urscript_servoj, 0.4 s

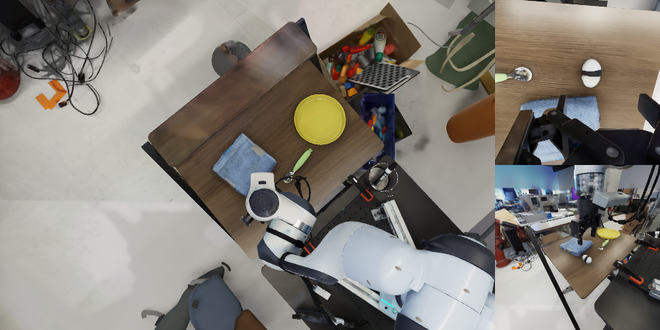R joints 21 17 -1 -133 -1 151 16, 485 179 131, -1 -1 -100, -9 100 -1, 87. Camera 494 229 1405, 9 -8 -99, -64 -77 0
servoj([0.3751, 0.3042, -0.0226, -2.3284, -0.0245, 2.6360, 0.2859])
rq_move(0)

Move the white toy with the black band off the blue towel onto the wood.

halt
